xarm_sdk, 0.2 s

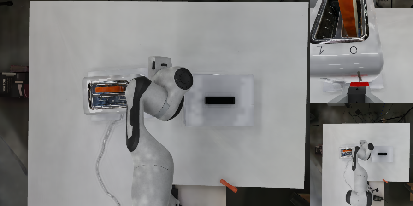R 522 38 242, -4 45 -89, 100 5 -2, 0. Camera 481 -64 1558, -2 6 -100, 2 -100 -6
arm.set_servo_cartesian([522.2, 37.5, 242.2, -178.4, -26.9, 91.9])
arm.set_gripper_position(0)

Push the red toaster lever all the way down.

arm.set_servo_cartesian([522.3, 38.3, 233.0, -179.7, -28.9, 93.5])
arm.set_gripper_position(1)
